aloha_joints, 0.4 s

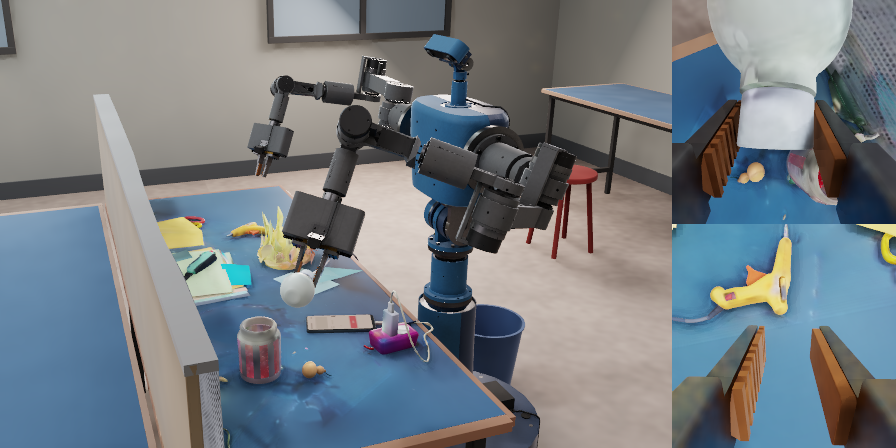R joints 10 -5 -90 108 78 -41, 387 -536 172, 38 28 -88, 60 -80 0, 19. L joints -21 54 -64 113 -92 95, 563 461 257, 46 36 -81, 82 -52 23, 30. Camera 950 1675 828, -32 -88 -34, -94 35 0
[-0.360, 0.944, -1.113, 1.965, -1.614, 1.659, 0.44, 0.167, -0.081, -1.574, 1.883, 1.367, -0.724, 0.28]

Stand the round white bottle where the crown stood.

[-0.278, 0.946, -1.104, 1.682, -1.376, 1.375, 0.28, 0.167, -0.081, -1.574, 1.883, 1.367, -0.724, 0.30]
